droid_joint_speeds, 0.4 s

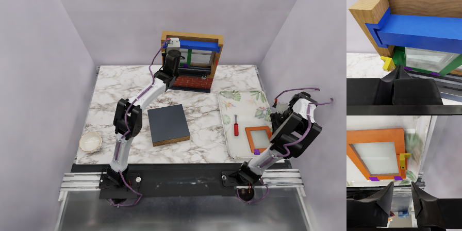R joints -40 99 74 -63 1 -41, 205 -510 84, 1 -2 -100, 1 -100 2, 37. L joints -32 126 114 1 -37 -4, 585 54 260, 98 9 -15, 8 -100 -5, 0. Camera -167 47 949, 50 -1 -87, -2 -100 0

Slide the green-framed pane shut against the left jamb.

[0.00, 0.00, 0.00, 0.00, 0.00, 0.00, 0.57, 0.00, -0.05, 0.00, 0.01, 0.03, 0.01, 1.00]
